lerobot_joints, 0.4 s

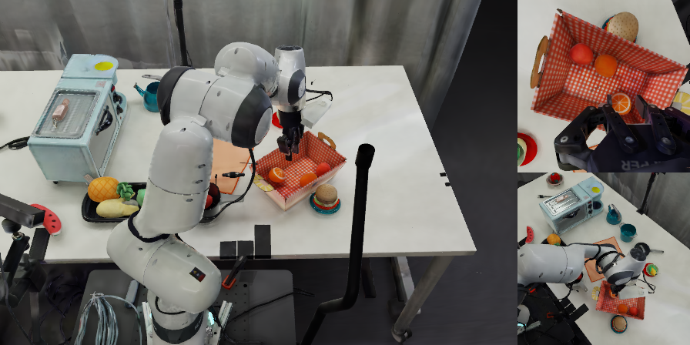R joints -34 26 8 -106 -14 122 -77, 512 -304 134, -22 -7 -97, -84 52 15, 44. Camera -450 -179 1157, 65 -1 -76, -2 -100 0
{"j1.pos": -34.5, "j2.pos": 26.2, "j3.pos": 7.9, "j4.pos": -106.1, "j5.pos": -14.4, "j6.pos": 122.0, "j7.pos": -77.5, "grip.pos": 49}

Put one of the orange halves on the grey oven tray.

{"j1.pos": -35.6, "j2.pos": 29.0, "j3.pos": 7.2, "j4.pos": -103.1, "j5.pos": -16.1, "j6.pos": 121.7, "j7.pos": -82.1, "grip.pos": 50}
